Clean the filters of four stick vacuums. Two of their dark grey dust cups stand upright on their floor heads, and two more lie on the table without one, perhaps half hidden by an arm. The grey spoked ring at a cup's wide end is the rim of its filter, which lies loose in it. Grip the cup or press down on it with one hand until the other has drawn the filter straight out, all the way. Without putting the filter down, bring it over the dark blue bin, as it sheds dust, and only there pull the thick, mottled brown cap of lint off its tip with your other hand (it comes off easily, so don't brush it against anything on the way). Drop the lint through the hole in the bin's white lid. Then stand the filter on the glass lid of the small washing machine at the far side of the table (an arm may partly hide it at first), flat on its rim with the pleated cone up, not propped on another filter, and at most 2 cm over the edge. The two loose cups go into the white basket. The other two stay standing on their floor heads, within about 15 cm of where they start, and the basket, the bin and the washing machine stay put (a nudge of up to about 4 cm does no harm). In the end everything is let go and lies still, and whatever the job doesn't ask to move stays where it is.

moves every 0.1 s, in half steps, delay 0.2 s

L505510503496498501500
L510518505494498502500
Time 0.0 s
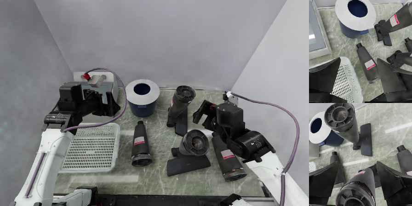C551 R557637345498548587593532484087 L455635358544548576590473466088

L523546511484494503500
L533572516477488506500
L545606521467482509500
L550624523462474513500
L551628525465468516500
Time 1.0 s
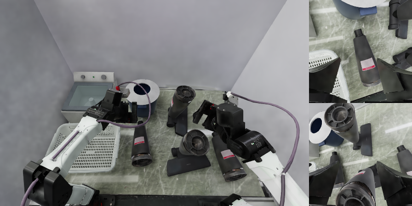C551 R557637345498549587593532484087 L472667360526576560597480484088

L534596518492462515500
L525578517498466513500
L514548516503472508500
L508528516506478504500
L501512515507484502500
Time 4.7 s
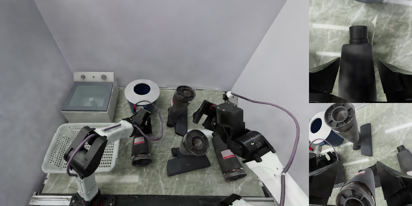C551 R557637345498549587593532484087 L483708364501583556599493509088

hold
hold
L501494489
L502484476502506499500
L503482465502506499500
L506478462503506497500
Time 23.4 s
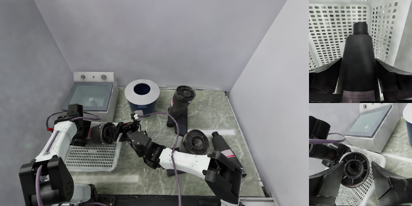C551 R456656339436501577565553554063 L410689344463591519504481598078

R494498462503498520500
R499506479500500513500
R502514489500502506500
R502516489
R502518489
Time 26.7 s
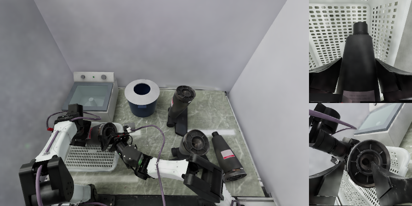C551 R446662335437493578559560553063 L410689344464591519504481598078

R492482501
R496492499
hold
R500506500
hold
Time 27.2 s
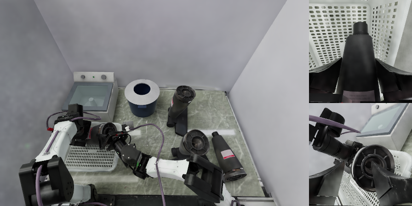C551 R444659336437491577559559555063 L410689344464591519504481598078

hold
hold
hold
R500498500501500502460
R500498500501500502460
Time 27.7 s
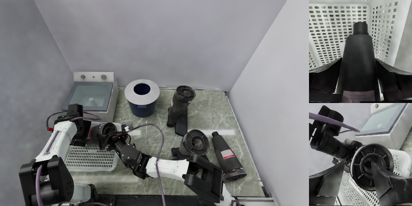C551 R444659336437492577560558555063 L410689344464591519504481598078

R500498500501500502460
R500498500501500502474
R500498500501498502477
R500498500501498502478
R500498500501498502478
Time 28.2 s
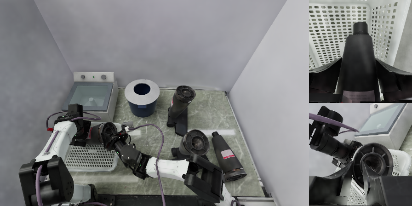C551 R445659336438492578561558554022 L410689344463591519503481598078

R500498500501498502479
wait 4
R506492500
R514486497
R535472492
R554456484
R576436481
R592414486 L497498505
R600406489 L498498507
R602406491 L498498507
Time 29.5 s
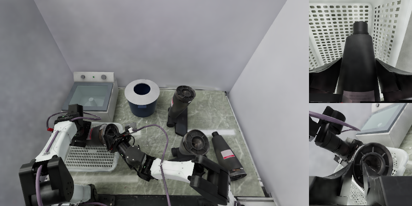C551 R450657332435492576559558556022 L410690343464592518504483598078

R602416489 L498498507
R599428488 L497498505
R587438502497504492490
R580446519498506488490
R567454560500508481490 L492506503
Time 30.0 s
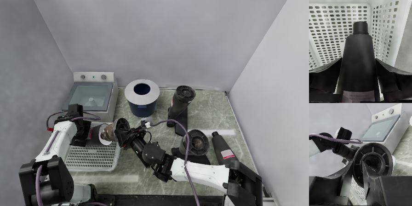C551 R466640330436489576557559557022 L410689344464591519504482598078

R556460591501508472490 L486510503
R547450619504508469490 L477510499499496504490
R540438632507506466490 L471510495499496509490
R533454635507502464490 L471496491495492523490
R528480634504500456490 L474482486495490535490
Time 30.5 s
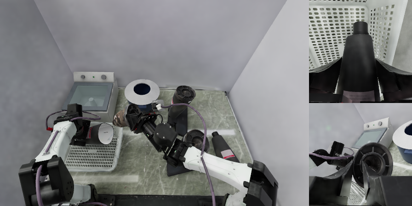C551 R477628345440492579565553555022 L408689345463590521503479598078

R530494633502498455490 L473472482493484555490
R534490632504496456490 L477462482495480567490
R542482625506496460490 L477480482494478570490
R547478619509494463490 L472500480494478570490
R545484597506494468490 L471530482493480555490
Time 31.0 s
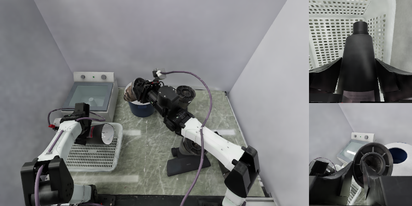C551 R483620375441498580574537556022 L407686346444580519505480598078

R541490577506494473490 L475554481491484543490
R530500545503496478490 L475562489493488530490
R521500525501496483490 L478560499499492522490
R513498508501498489490 L480554503502494518490
R511490501500500494490 L482550502501494515490
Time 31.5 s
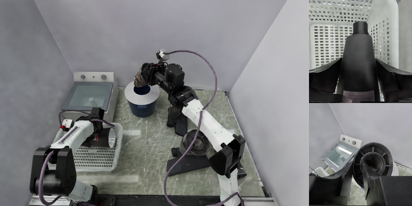C551 R490617394439502579577523559022 L407693345426566513503485599078

R512488498 L484540501499496515490
R515486499 L485534499498496513490
R515484501 L485524492498496513490
R515484501 L485518488496496514490
R513484502 L485512488496496514490
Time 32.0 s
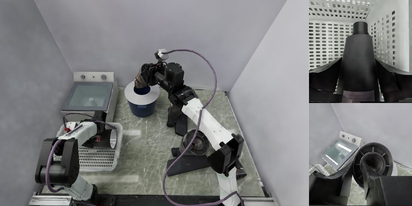C551 R489618394437504577576521561022 L406702348425565513503483598078

R513488502 L487512486496496512490
R510494503 L489512485495496510490
R506496500 L488512483495496510490
R504494499 L488512483495496510490
R502494499 L488512483495496510490
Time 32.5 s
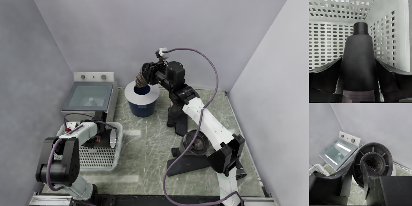C551 R490617394437505578577520561022 L406702348424564514503482598078

R502492499 L488512483495496510490
R502492499 L490512484494498508490
R502492499 L493514485493498504490
R502494499 L493514485492498503490
R501494497 L493516485492498501490
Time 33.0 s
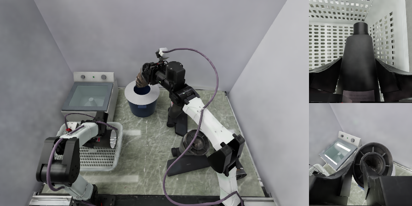C551 R491617395438505578577520560022 L406701349422561515504481598078

R499494498 L493516485492498501490
R499494498 L493516485492498501490
R499494498 L493516485492498501514
R499494498 L493516485492498501510
R499494498 L493516485492498501510
R499496498 L499518484490500497500
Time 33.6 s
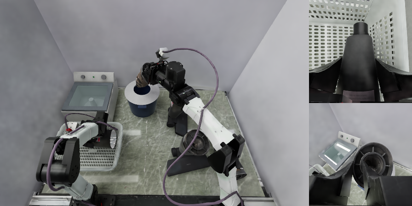C551 R491617395438505578577520560022 L405701349421560515503481598082

R499496498 L503520484490500495500
R499496498 L505520484489502493500
L506520485489502491500
R499496498 L496510482489502491500
L487500481489502491500
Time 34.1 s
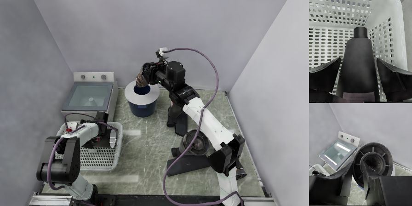C551 R491617395438505578577520560022 L404700349419557514503479598087

L463474479489502491500
L446446476489504491500
L444422485495510491500
L451406498500518494500
L484404529505538496500
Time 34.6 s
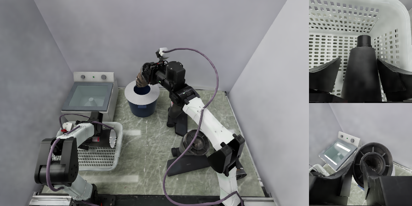C551 R491617395438505578577520560022 L397699345419558509499484599087

L511408558508554497500
L538410582513570500500
L555410595518578502500
L571412603522586507500
L581416603523590511500
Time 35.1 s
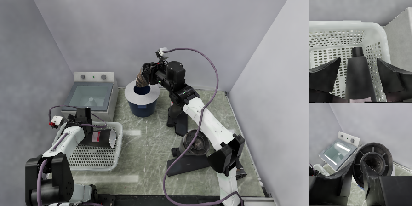C551 R491617395438505578577520560022 L393686349422557524516481597087

L589418601524592515500
L592414602527592518500
L595408601530590521500
L601402599536590524500
L606398595539590527500
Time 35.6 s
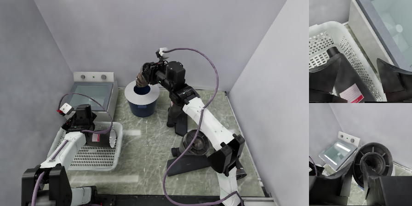C551 R491617395438505578577520560022 L404679364438550560556475579087

L609394590542590530500
L611392585543590534500
L616392581546590535500
L619398576547590539500
L623404570548588541500
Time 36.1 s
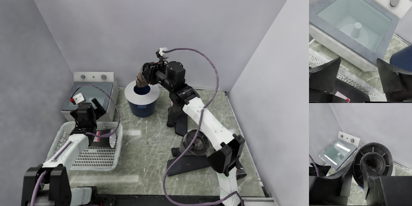C551 R491617395438505578577520560022 L418670377465533588586475544087

L626402561553588543500
L630396553555586545500
L632392546562586545500
L632386540564586546500
L632380535570584546500
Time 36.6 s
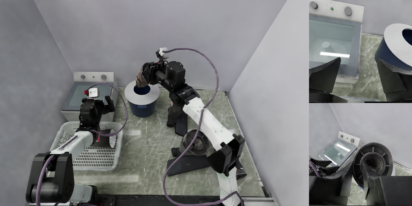C551 R491617395438505578577520560022 L435664389501514599599488500087

L633370531575584546500
L634366522581582546500
L633370512584582548500
L629380501585578545500
L625388494585576545500
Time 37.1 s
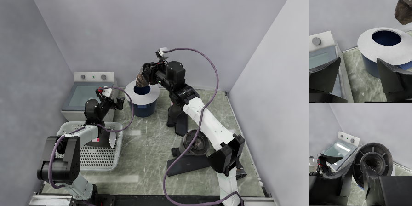C551 R491617395438505578577520560022 L453659398540494591591512461087

L611400484579566541500
L597408476574558536500
L574418471560546528500
L558426472550536523500
L540438474539526516500
